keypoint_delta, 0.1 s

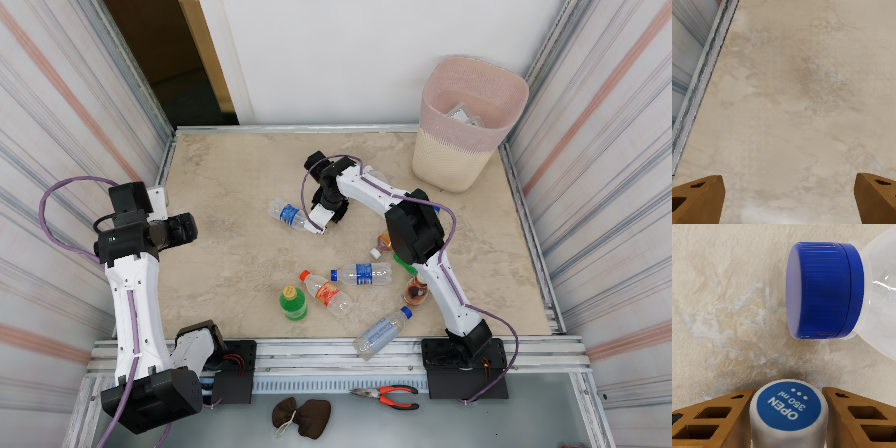R -37 936 561, -18 98 9, -86 -20 46, 29. L -379 725 394, -17 83 53, 95 0 30, 63. Camera 962, -1 87 49, 100 1 0

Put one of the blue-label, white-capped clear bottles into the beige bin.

R501498501493499504506502496 L500500500504500501496500498
